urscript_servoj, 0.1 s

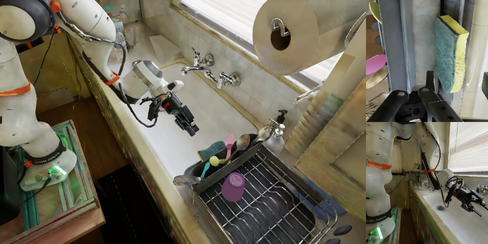R joints -10 13 4 -134 -94 118 60, 521 -246 289, 20 -90 -39, -1 40 -92, 55. Camera 226 -662 934, 33 56 -76, 86 -51 0
servoj([-0.1732, 0.2332, 0.0743, -2.3466, -1.6387, 2.0564, 1.0523])
rq_move(97)

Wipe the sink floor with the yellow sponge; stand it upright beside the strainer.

servoj([-0.1307, 0.4861, 0.0554, -2.2065, -1.7587, 1.8273, 1.1539])
rq_move(111)
